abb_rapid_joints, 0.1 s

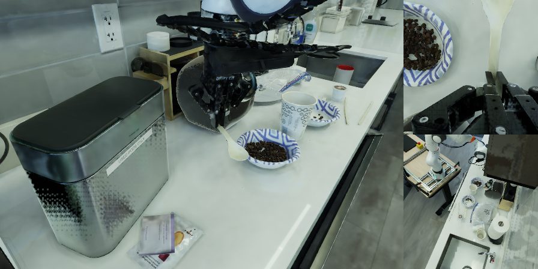R joints 33 10 0 -120 -3 133 40, 492 321 125, 6 1 -100, 8 100 1, 9. Camera 78 571 401, 75 -38 -54, -45 -89 1
MoveAbsJ [33.3,9.7,0.3,-119.7,-3.4,133.0,39.6], vmax, fine, tool0;
g_MoveTo 9.4;

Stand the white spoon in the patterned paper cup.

MoveAbsJ [34.3,2.6,-0.3,-126.7,-8.9,135.9,47.0], vmax, fine, tool0;
g_MoveTo 0.2;
